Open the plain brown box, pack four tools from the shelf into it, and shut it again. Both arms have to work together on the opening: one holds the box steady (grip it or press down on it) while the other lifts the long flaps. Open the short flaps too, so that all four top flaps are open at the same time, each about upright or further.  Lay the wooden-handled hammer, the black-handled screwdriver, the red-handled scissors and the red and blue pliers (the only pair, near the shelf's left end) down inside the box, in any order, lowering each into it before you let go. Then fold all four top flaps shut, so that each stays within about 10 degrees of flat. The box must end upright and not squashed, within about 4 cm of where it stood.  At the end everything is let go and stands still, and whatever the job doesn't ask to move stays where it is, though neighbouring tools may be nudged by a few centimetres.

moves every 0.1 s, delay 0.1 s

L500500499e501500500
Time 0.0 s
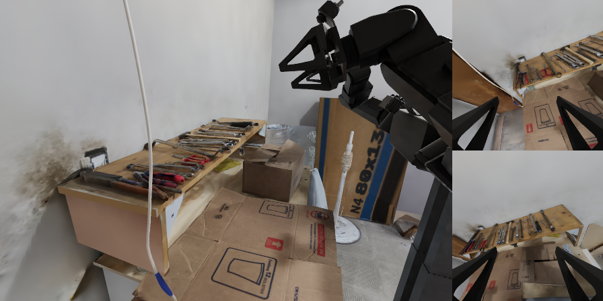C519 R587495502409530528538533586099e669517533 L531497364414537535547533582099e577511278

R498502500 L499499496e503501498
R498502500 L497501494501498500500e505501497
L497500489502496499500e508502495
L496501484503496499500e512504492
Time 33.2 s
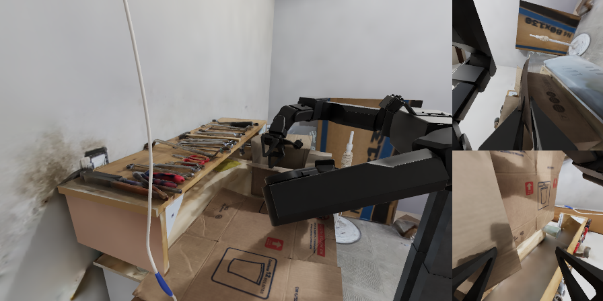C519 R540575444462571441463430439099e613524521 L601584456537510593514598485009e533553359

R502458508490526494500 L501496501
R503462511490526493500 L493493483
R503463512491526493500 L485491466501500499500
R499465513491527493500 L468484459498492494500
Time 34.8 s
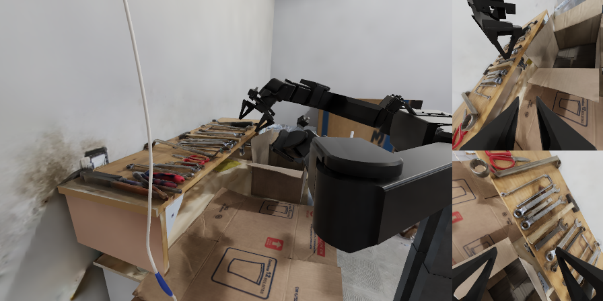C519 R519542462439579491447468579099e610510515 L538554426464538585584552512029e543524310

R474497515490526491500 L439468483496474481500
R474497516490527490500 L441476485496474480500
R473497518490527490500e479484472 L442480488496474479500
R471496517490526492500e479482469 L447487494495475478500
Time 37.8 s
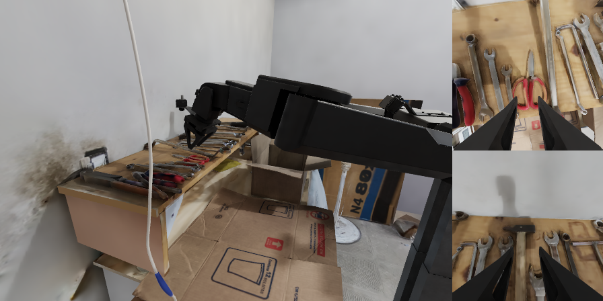C519 R468548485429566525534501594043e578516478 L475550409462590522550500587035e538507336

R499532487 L502534501e496511502
R499524488 L503527501e497508501
R499519488 L503522500
R500513490 L502513501
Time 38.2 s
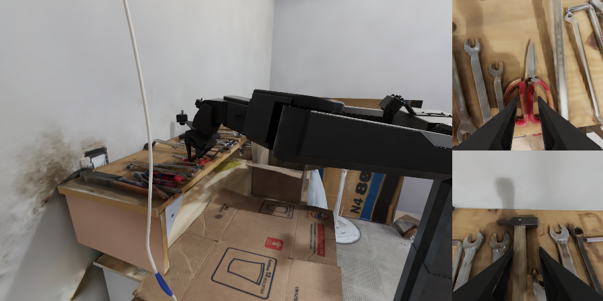C519 R467557484429566525534501594043e577521479 L475560410463590521550500587035e537510337

R500513490 L502510501
R500512491500498498460 L502510501499500499465
R500507492500498499460 L502510501499500499465
R499505493501499500470 L502510500499500499479
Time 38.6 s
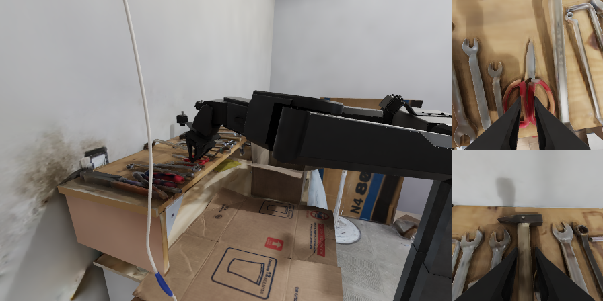C519 R467558483429566525534501594029e577522479 L475560411462590522550500587022e537511337

R500506493501499499478 L502510499499501499479
R500506493500499499478 L502510499499501499479
R500505496500499499478 L502510500
R500494496 L502498500
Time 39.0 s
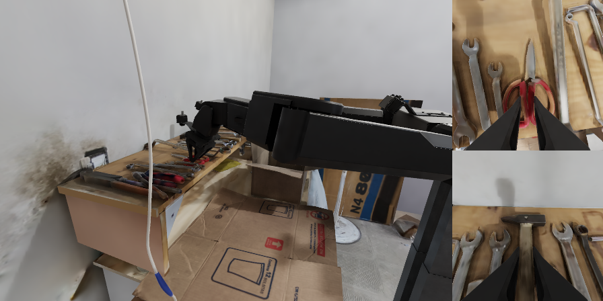C519 R467558483429566525534501594022e577522479 L474560411462590522550500587022e537511337

R500482497 L502487499
R502470496 L503474498
R503464495 L502463497
R503454495 L502453498502499503490
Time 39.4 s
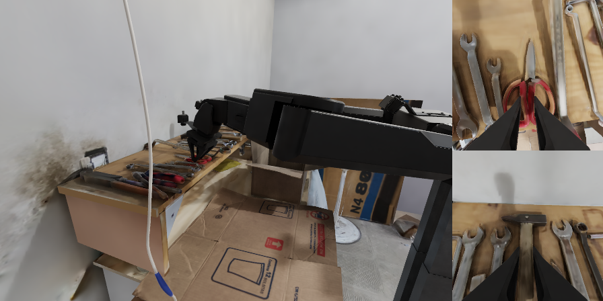C519 R469557482432570524534500594022e577520479 L477558410466592520551500586022e537509337

R503448495501499504490 L503451499502499503490
R501461497501499504490 L502468500e509479500
R500477500 L499481501e506486501
R501489504 L497491498
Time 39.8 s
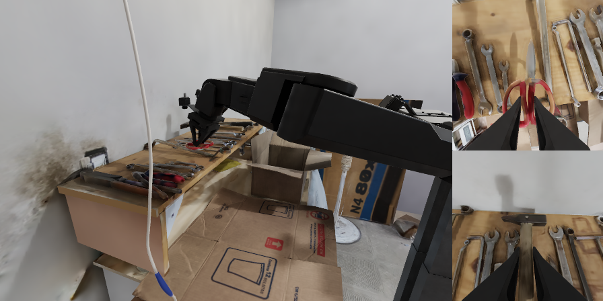C519 R470546479431568524532499595022e579514478 L478546409465591521550500586022e540503336

R501490504 L497493500
R501490504 L498492501
R500490504 L498492501
R500490502 L498492501
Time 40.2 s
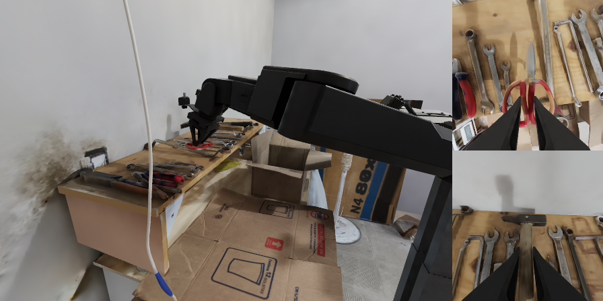C519 R470546480431568524532499595022e579514479 L478546409464591520550500587022e540502336

R500493502 L499493501
R500497501 L499496502
L500498502
hold
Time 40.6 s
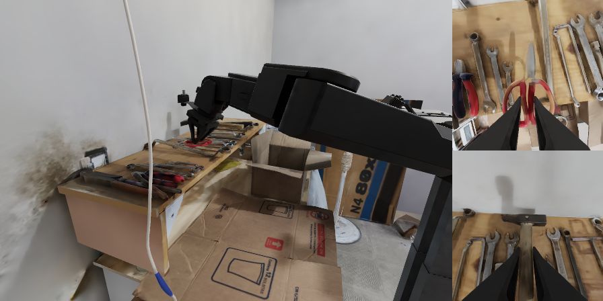C519 R470543480430567524532499595022e579513479 L477544409463591521549500587022e540501336

hold
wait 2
R526500505500490498490 L506500503500502500490
R552501509501480497490 L512500506500504500490
R569499515502474497490 L516500509500506500490
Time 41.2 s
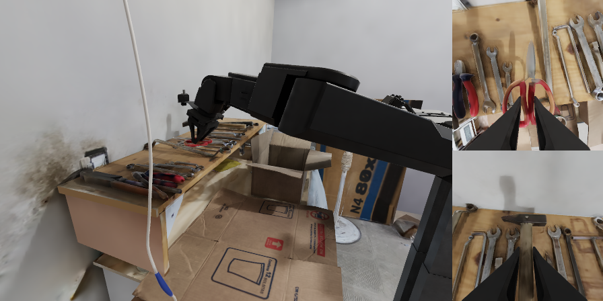C519 R475544481430569519525499597022e584513486 L478544409463591521550500587022e541501336

R572498507502473497490 L519500510500507500490
R569498493502471497490 L519500509500507499490
R566497488501470498490 L520500508500507499490e505491497
R566495495501472498490 L519500508500506499490e505490497
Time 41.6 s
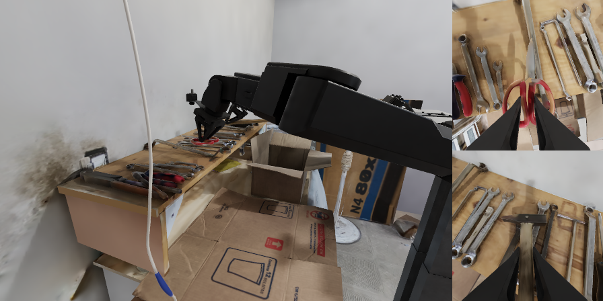C519 R502546488432573496490496599022e609514516 L483544413465591524556500583022e541500336

R567495507501476498490 L517500505498506501490
R566494510501477499490 L518503507499507500490
R566495506501476498490 L519504508499507499490
R561498504501476498490 L519502508500506499490
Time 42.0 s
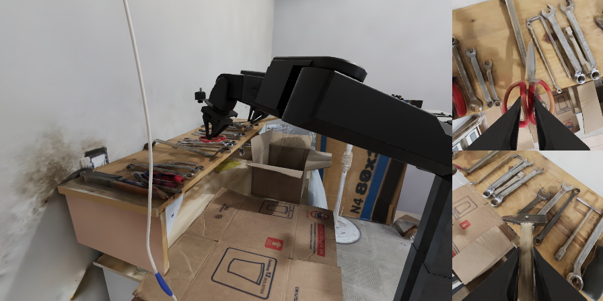C519 R530546491442576473454496589022e631516528 L489543416466591525562501578022e542498336

R556500503500476499490 L519501508500506499490
R547509497500476498490 L520500509500507499490
R540518493501476497490 L520499509500507499490
R529528489501479496490 L521499510500507500490e504492500
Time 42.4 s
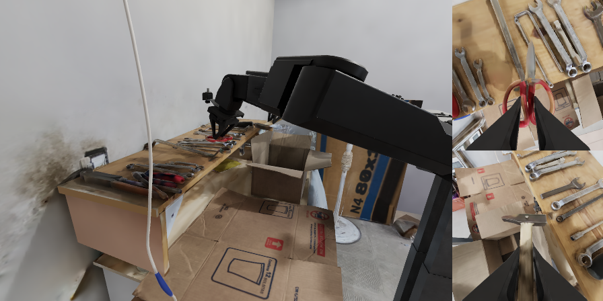C519 R552547492457579456425496566022e645518533 L494543419469591527567501574022e542497336

R521537491500482496490 L521500510500507500490e504492501
R514548494500489497490e497524503 L520501509498507500490
R506556498500495498490 L520505509499507499490
R505559498499498498490 L521504510499507499490
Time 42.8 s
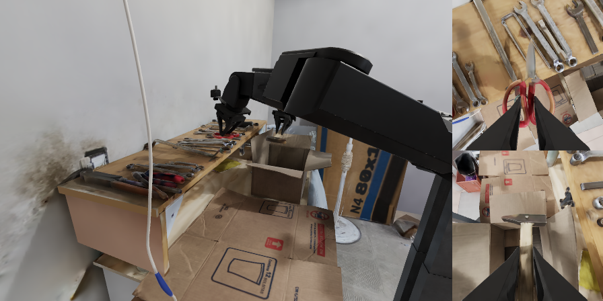C519 R560561488470580448412498548022e645524534 L499542422470591530572501569022e544495336

R502558498 L522503510499507499490
R502557497 L522501511499508499490
R502558497 L522500511500508499490
R501558497 L521500510500507500490
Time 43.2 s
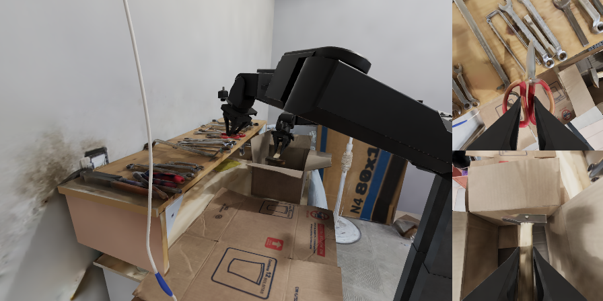C519 R560582489470581449412498548022e644534534 L504543425473591531577501564022e544495337

R500560496 L522501510500507499490
R497556497 L522500511500508499490
R496552494 L522500511500508500490
R496543495 L521500510499507500490e503494504
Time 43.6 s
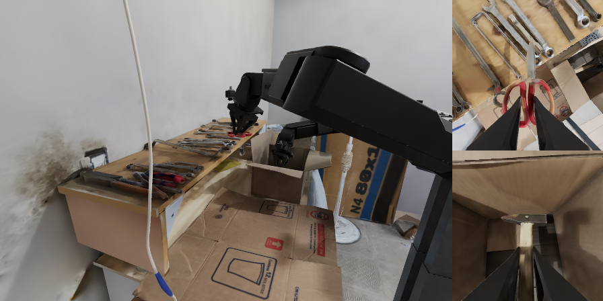C519 R562605489471581449412498547022e643545534 L510543428475591533581501558022e544494338

R496536496 L522501510499507499490e503494505
R496528496 L521500509499507500490
R495523496 L520504507499507499490
R496514495 L520504508499507499490
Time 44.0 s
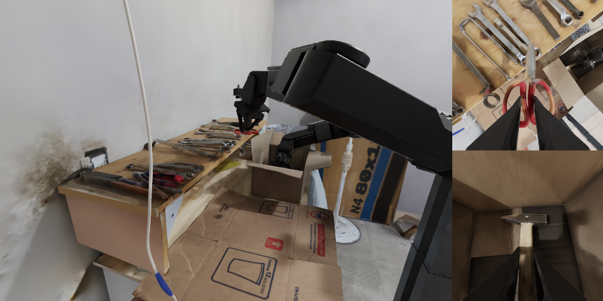C519 R562621489472581448412500547022e641552533 L516542432478591535586501552022e544492340

R495506495 L521503509499507499490
R496503495499499500521 L523501510500507500490
R496503496499499500521 L522501509500507500490
R496503496500500500519 L517501506499505499490
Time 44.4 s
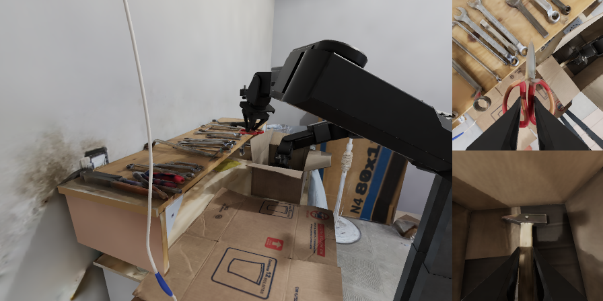C519 R561622489472580448412500547030e640553532 L521542435480591536589501546022e544492341

R498505496 L510501503500503499490
R499503495 L506500501
R500502497 L506501499
R501503499 L505501499
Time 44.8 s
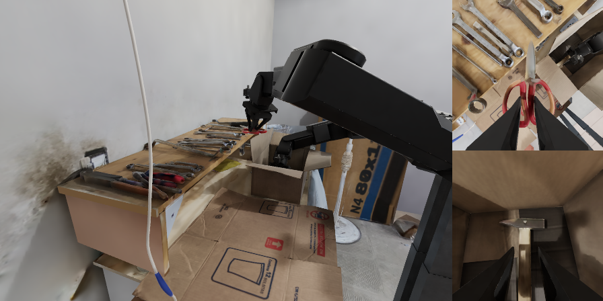C519 R560622488471580447412499547040e639554532 L523542437481591536590501544022e544492342

R501502500 L505501499
L503501499
L502501499
hold
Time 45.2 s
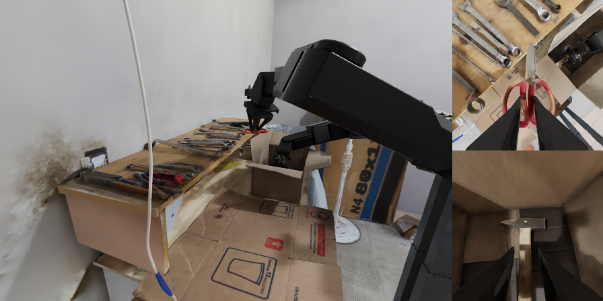C519 R560623488471580448412499547040e639554532 L525542437482591537591501542022e544492342

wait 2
L506501503499502500490
L511501506499504500490
R500487499 L515500508500505500490
R500474499 L517500510500506500490
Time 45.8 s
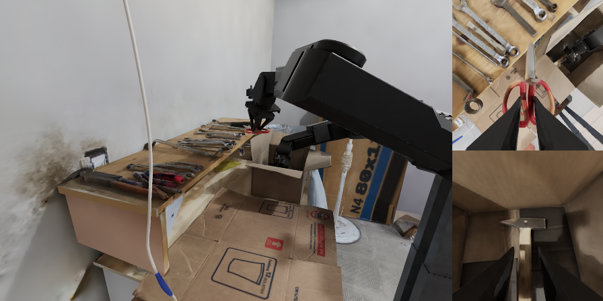C519 R560623488472581448412500547040e639553532 L527542437483591537591501540022e544492342

R500456500 L518500511499507500490
R500442501 L517500511499506500490
R502436505 L517500511499506500490
R505437502 L518500510499506500490
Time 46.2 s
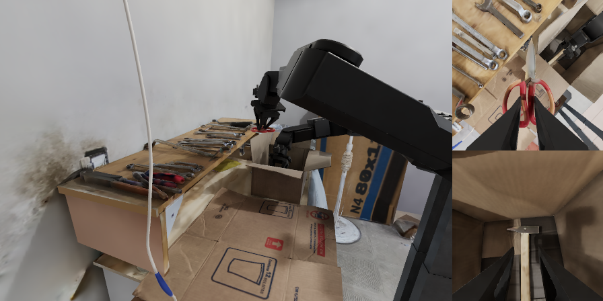C519 R559606488472580447412501548040e640547533 L532542441486591538594500533022e544491345

R505437501 L517500510500506500490
R505437501 L517500510500506501490
R503438504501501501500 L517500511499506501490
R503440507501502501500 L518501511499507500490e498503511
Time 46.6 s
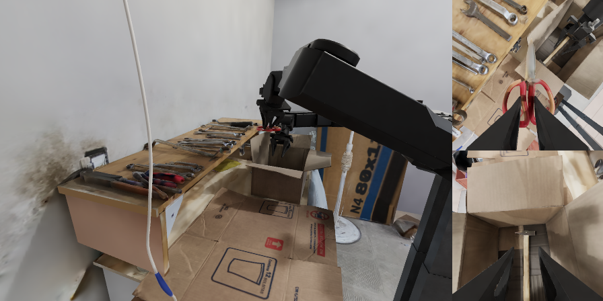C519 R559581487472580447412501547040e643535534 L538541444489591539596500527022e544491347

R499445515501508501500 L519503516500507500490e497505516
R496448522501514500500 L518507520500508500490
R494454532502520499500 L519519528498510501490
R489457538502524499500 L519521536499510501490
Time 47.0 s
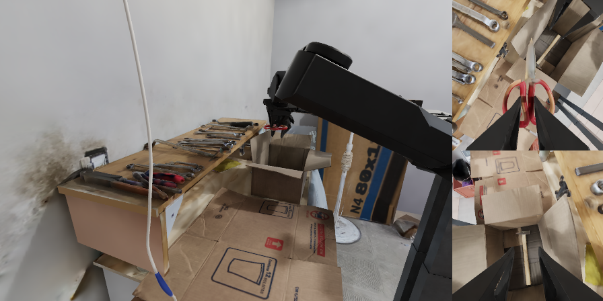C519 R557560492466581452419501559040e645526534 L546542449494592539599500516022e544492353

R485464542501527499500 L517526545500510501490
R480469545500530499500 L514529551500511502490
R474477543501530498500 L512533555500511503490
R468481539501529498500 L512536556500510503490
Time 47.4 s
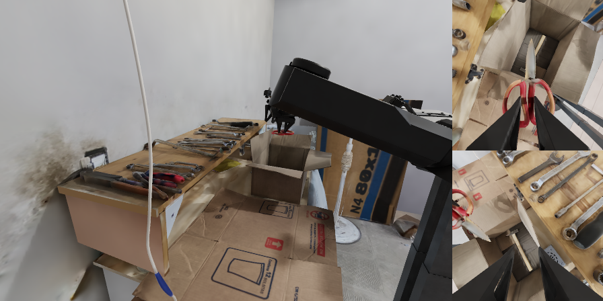C519 R550547505454582466444502582040e648520533 L556550463502592539600497500022e543496368

R459489532502528498505 L508540550500509503490
R456494530502527498505 L505543544500507503490
R455496531501528498505e460480484 L499549533500504503490
R454496533501529498500e456479479 L497553526500503504490
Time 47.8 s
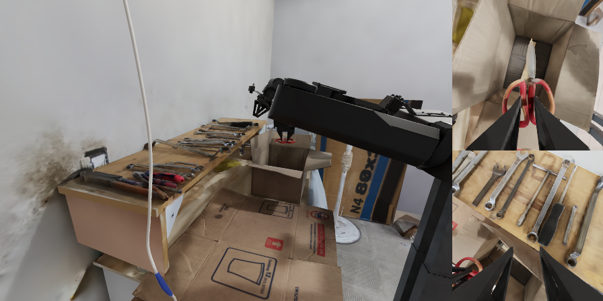C519 R533543521447584491487503599045e636515529 L565566484510592539598497482022e545506389

R455494534502529497500 L494559515499502503490
R455495535502529498500 L493561509499500503490
R473496524502518499500 L491564503499499504490
R493497514501507500500 L492565502499500504490
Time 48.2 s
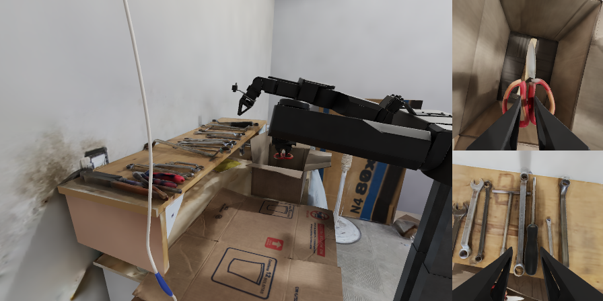C519 R515542530450586511524501597046e618509520 L566587489511592539598497480022e546519397

R505498512 L494562502499500503490
R506499511 L493559502499500504490
R506499511 L493548502499500504490e502536507
R506499511 L493540502499500504490e502532505
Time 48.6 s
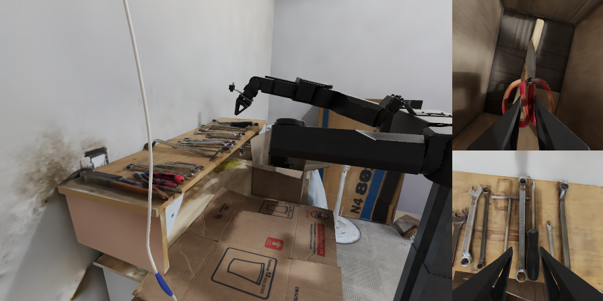C519 R513542530451586512525501597046e615508518 L565607489511592539598497480021e546531401

R504498509 L494531503
R502497505 L493525504501500504490
R500497502e501493498 L493517503500500505490
Re501494498 L494511501499501504490
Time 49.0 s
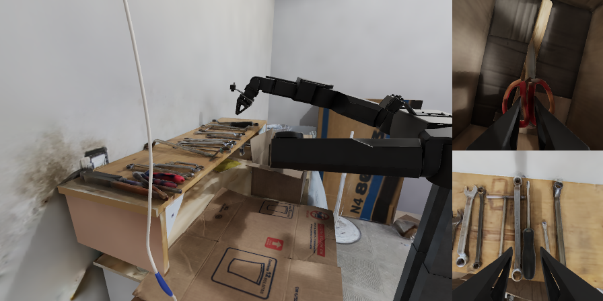C519 R514542533451586514528500596046e616508519 L565619489511592538598497481021e546540402

L495505502500501504490
L494504503501500504490
R499502499 L495504502500501504490
R500501499 L495504501500501504490
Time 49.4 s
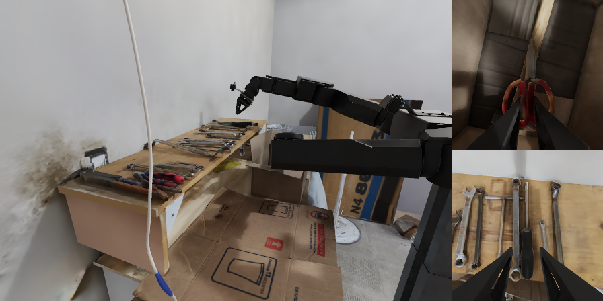C519 R514541533451586514528500596046e616507518 L564621489510592538598497481021e546541402

L497504502
L499503501
L499502500
hold
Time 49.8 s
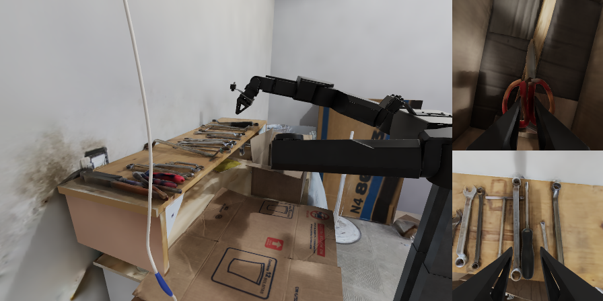C519 R514542533451586514528500596046e616507518 L564621489508592538598499480021e547542403

hold
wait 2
R498511500 L499500500500500500514
R496522502500500499500 L499500500500500500514
R496530502 L500500500500500500512
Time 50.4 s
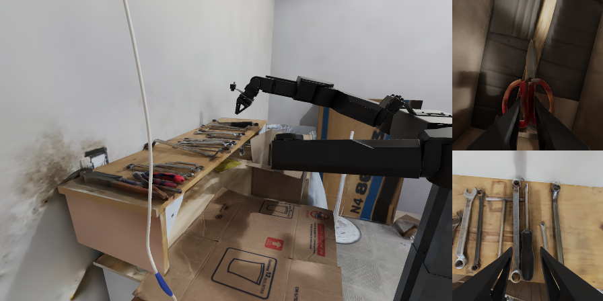C519 R514542533450585515528500596046e616507518 L564621489508592538598500480026e547542403

R496537502499500497500
R497535501 L501486500
R498530501 L501472500e494490492
R499522500 L501450501e492478488
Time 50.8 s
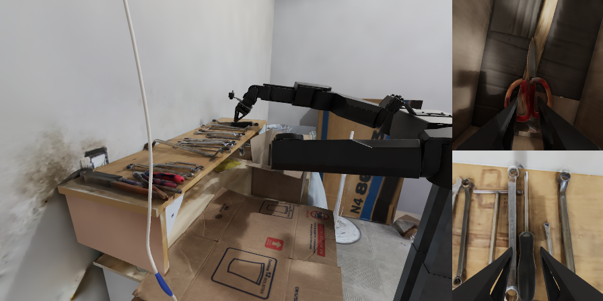C519 R512553534451586514527500596046e614512519 L564621489508593537598500481033e547540402

R501517499 L503435502503501500500
R501509500 L497428498
R501506499 L499428496
R501505498500499499460 L503428497501500496500
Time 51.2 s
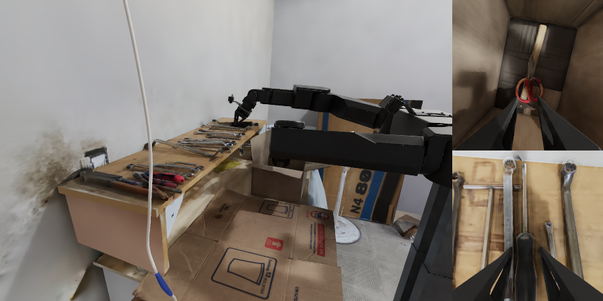C519 R512557535451586514528500596046e613514519 L564601490505593538598503479033e545531400

R501505498500499499460 L504428497501500496500
R501505499500500499467 L501454497501500497500
R501505499500500499474 L501480496
R501505498500499499474 L502498494499499496500
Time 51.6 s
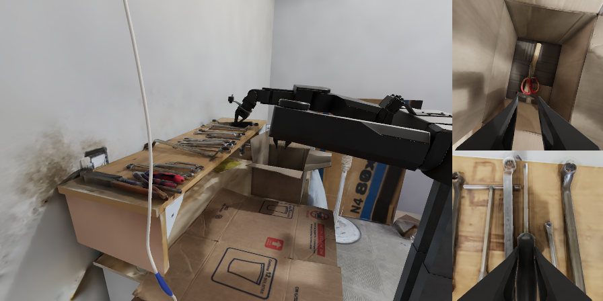C519 R512557535451586514528500596027e613514519 L564576491504592539598504479033e546517397

R501505498500499499474 L502500494499499496500
R500494499 L503500494499499496500
R500482499 L503500494499500496500
R502470499 L502500495
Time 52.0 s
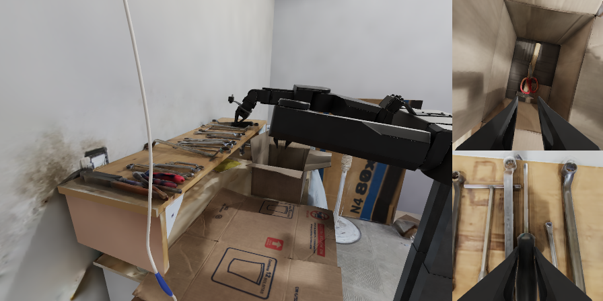C519 R513557534452587513527500596027e614513519 L564576491506592539598503479033e546517397

R502462499 L500500497
R501454499501501503490 L501500499
R501451497501501503490
R499466498501500503490
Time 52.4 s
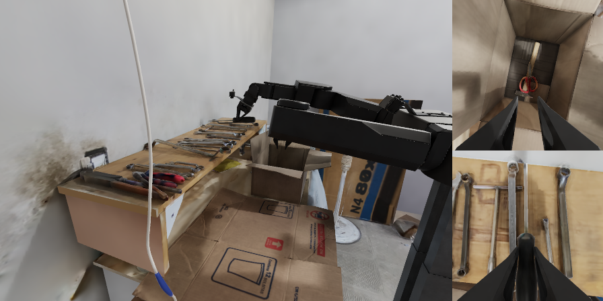C519 R515549534455588513527500596027e615510519 L564576490507592539598501480033e545517396

R497480499501500503490
R497489500
R497490499
R497489500
R497489499
R497490500
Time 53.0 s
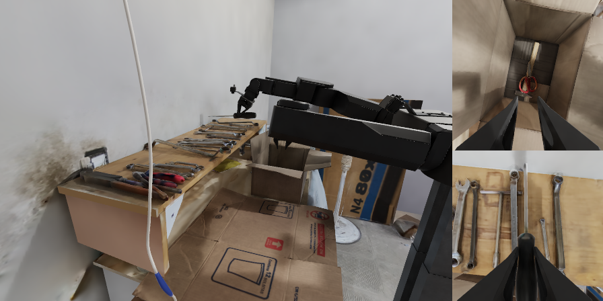C519 R516544534454588514528499596027e616507518 L564576490507592539598501479033e545517396

R498492499
R498495498
R499498498
hold
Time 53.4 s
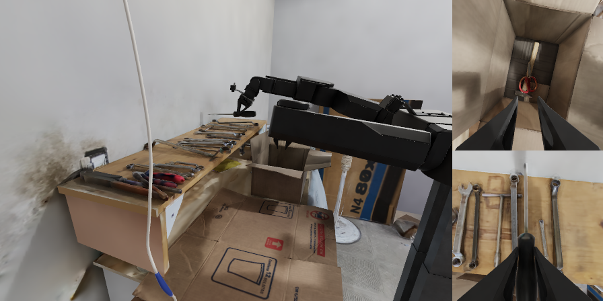C519 R515542534453587514528499596027e616507518 L564576490507592539598501479033e545517396

hold
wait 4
R514501494502490500490 L494487479500494500500
R528502488504479500490 L488474458500488500500
R541504489505475500490 L483462443501488501500
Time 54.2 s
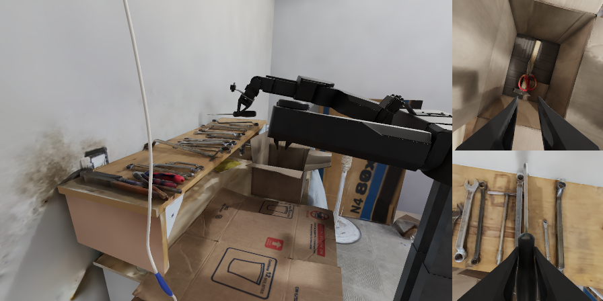C519 R517542531452587511517497598027e618507519 L563575485506592538599499487033e544516392

R543504492504477500490 L485456445502489503500
R539503486505475500490 L491461447502491502500
R537502481505474500490 L493463447501491502500
R539502484505475500490 L484466447501488502500
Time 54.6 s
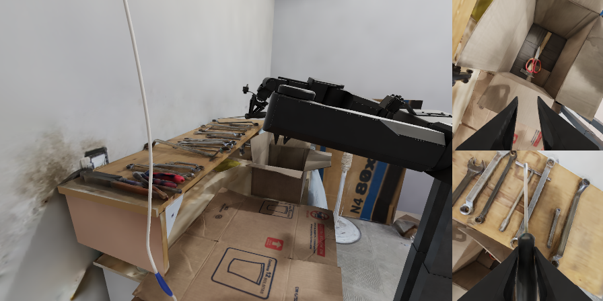C519 R532544526451587498482491598027e634509527 L555562464498592538600499507033e539507370

R540502487505476501490 L480467450502487503500
R540504487505476501490 L474474453502486502500
R540506486505476500490 L469478454501485502500
R541514484505476500490e530505506 L460483457501483502500e509487455
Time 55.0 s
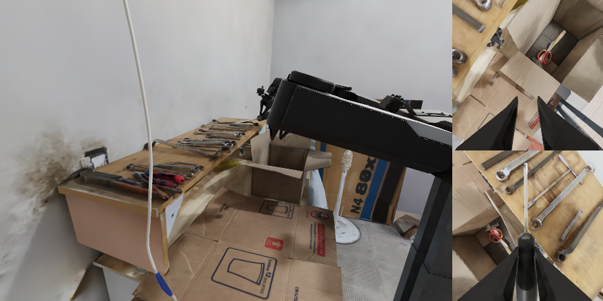C519 R545545521453587488452486586027e644511530 L547552446491592538597500524033e539502352

R543521483505476501490e530508506 L454487459501482502500e510488459
R540534486505480499490 L449492459501481502500
R534544488503484498490 L446494460501480502500
R521555491502490497490 L442492460501478502500
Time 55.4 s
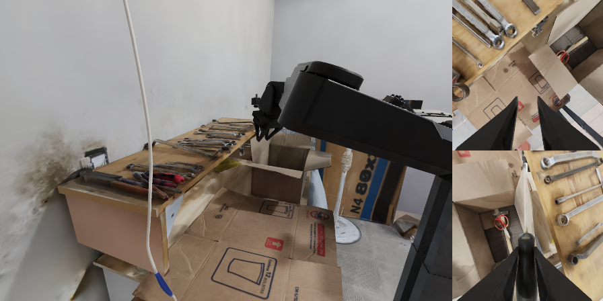C519 R560552515456587479425477563027e654514533 L529549428481592534587499549033e542499335

R512561494500496498490 L440489461501478504500
R506561496 L439487460501478504500
R505560498 L436487458501478505500e509492483
R505560498 L434486457501477506500e509492487
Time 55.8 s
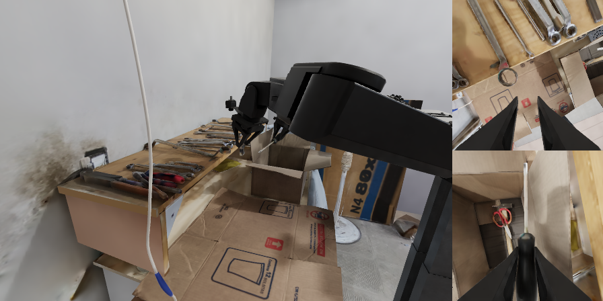C519 R562572514458588478421477557027e655521534 L513549415476593529573497568033e543500327

R504560498 L437487456500477505500
R503560497 L439489457501478504500
R503560497 L437488455500478504500
R501557496 L435488452499477505500
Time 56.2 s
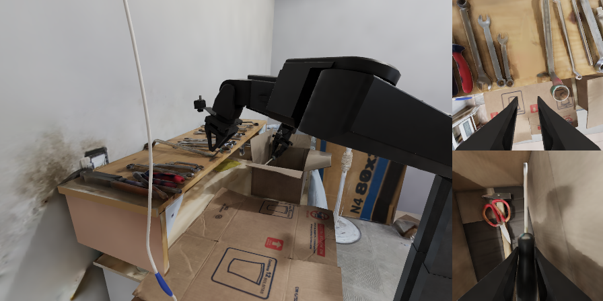C519 R562597515458588478422477558027e652530535 L489547399467592521549497587033e545499324

R501555498 L435489452499476505500
R502546501 L438491453499477505496
R504540501 L438493454498477504500e494497522
R503532501 L461495474497486503500e496495521
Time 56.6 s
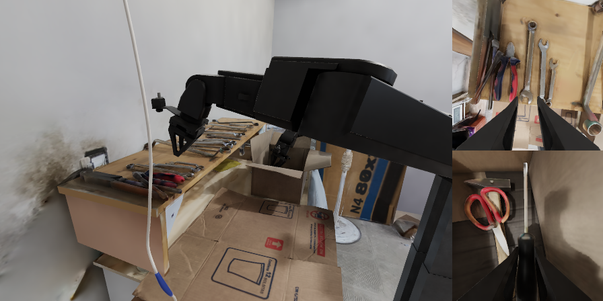C519 R561615514458588477421477557027e647537535 L467544380461591511520497598031e544499325

R503528500 L483494492497494503500
R504519500 L498494504
R504511500 L499495506
R503505500 L499495506
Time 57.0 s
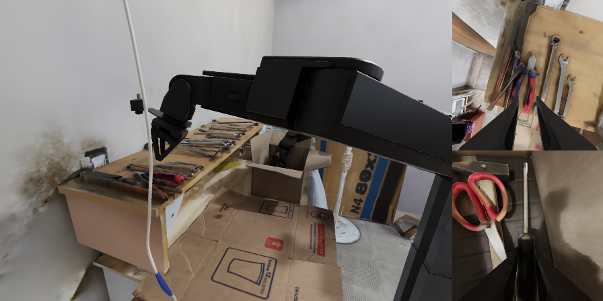C519 R561622514459588477421478558027e645540535 L460544374459591505511499599029e543499329

R503505500 L499495506
R503505500 L499496504
R503505500 L499497500
R503505500 L498497498
